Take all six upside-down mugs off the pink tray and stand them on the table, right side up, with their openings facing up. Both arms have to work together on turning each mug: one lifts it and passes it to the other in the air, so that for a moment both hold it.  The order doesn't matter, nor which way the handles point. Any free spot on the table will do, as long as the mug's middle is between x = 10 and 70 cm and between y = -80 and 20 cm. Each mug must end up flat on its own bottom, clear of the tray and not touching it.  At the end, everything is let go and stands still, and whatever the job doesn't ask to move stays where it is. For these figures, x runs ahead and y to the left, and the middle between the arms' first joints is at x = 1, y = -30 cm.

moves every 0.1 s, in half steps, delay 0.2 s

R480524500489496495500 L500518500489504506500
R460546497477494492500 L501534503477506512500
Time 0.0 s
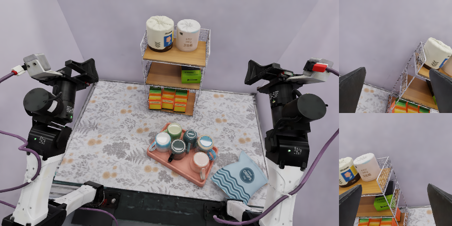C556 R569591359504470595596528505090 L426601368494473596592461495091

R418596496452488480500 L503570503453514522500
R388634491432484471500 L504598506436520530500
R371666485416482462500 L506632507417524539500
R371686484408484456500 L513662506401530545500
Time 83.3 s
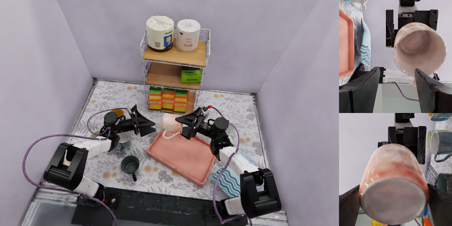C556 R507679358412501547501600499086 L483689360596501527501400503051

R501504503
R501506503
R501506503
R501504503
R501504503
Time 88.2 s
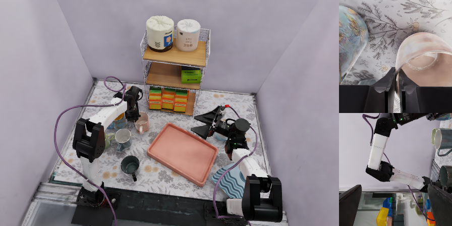C556 R526674356412497547496600499091 L450727391494594534598500517005

R502518496506500492500 L503510499503494499496
R501510498507500494500 L502508496503492499496
R500504500507500494500 L501508494503492499496
R498502499 L501508494500492500496
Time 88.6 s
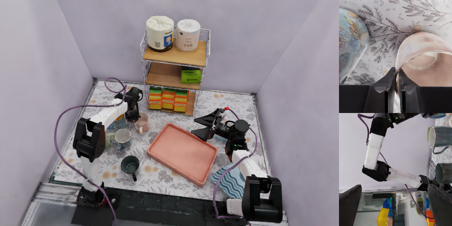C556 R526677356412500547498600496091 L450728391493593535599501517005

L501508494500492500496
L501508494500494500496
L501508494500492500496
L500508496500494500496
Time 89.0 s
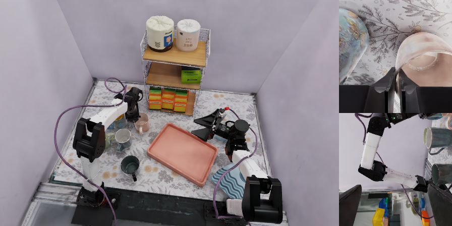C556 R526678355412501547501600499091 L450728391493593535599501517005

L500508496501494498496
L500508496501494498496
L500508496501494498496
L500508496498494499496
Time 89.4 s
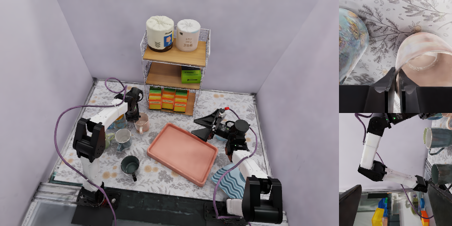C556 R526678355412501547501600499091 L450728391493593536598501517005

L500508496498494499496
L500508496498494499496
L501504498498496499530
L500502500498500499530
L498502499497500501526
L498502495
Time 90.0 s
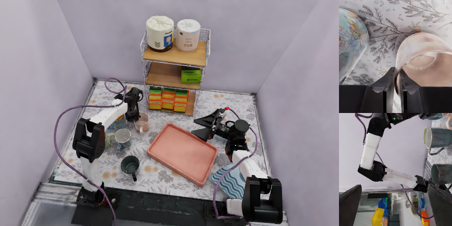C556 R526678355412501547501600499091 L450728392493593536598500518019

L496492494
L496480494
L497454492
L495430491497500501500
L490404478505500504500
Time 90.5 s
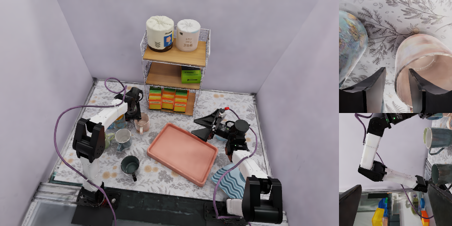C556 R526678355412501547501600499091 L451727392493593537598500518033

L483388459513500506500
L478382442520500509500
L476376437531500510500
L473402439529500509500
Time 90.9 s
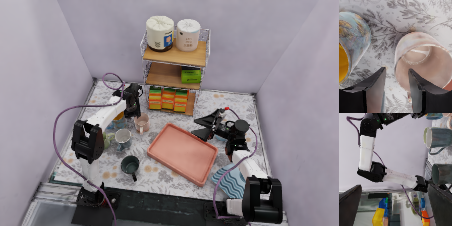C556 R526678355412501547501600499091 L451718392493591541598499518033

L473432448524498511500
L477460472516496507540
L484476486510496507540
L490484493506498505540
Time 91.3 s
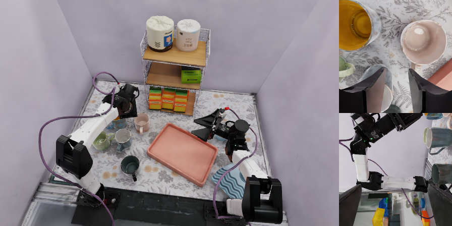C556 R526678355412501547501600499091 L448703384492584554599499517039

L492484494505498504520
L493484492504498502515
L493484490504500502505
L493484490
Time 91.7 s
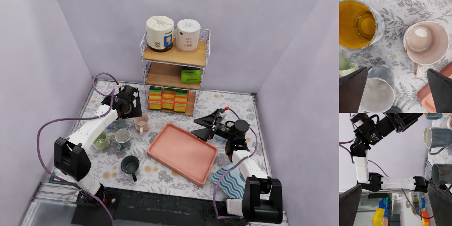C556 R526678355412501547501600499091 L448702384490582556598501517087

L494486493
L496488494
L497496497
hold
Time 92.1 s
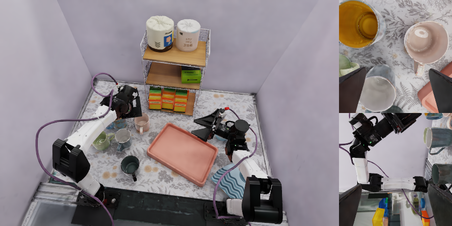C556 R526678355412501547501600499091 L447701383489581557598500518090

L499504497
L499504497
L499504497
L499504497
L499504497
L499504497
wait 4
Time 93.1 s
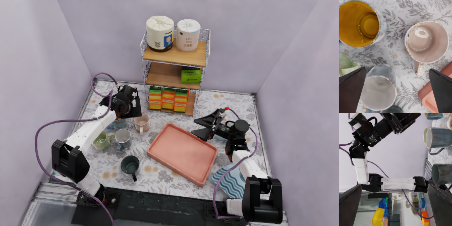C556 R526678355412501547501600499091 L447700383489581557598501518090

hold
hold
hold
hold
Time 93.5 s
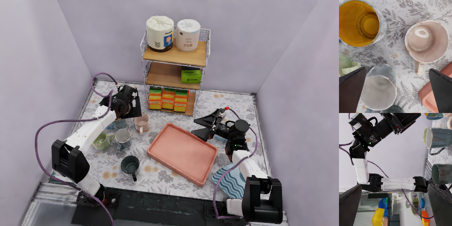C556 R526678355412501547501600499091 L447700383489581557598501518090

hold
hold
hold
hold
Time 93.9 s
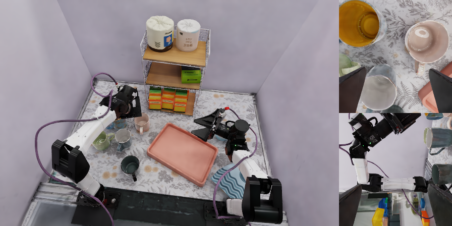C556 R526678355412501547501600499091 L447700383489581557598501518090

hold
hold
hold
hold
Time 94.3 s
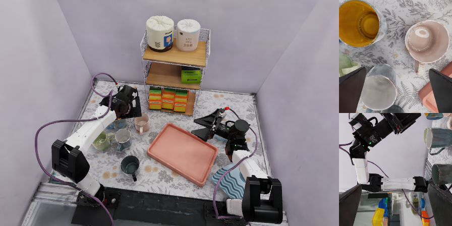C556 R526678355412501547501600499091 L447700383489581557598501518090

done
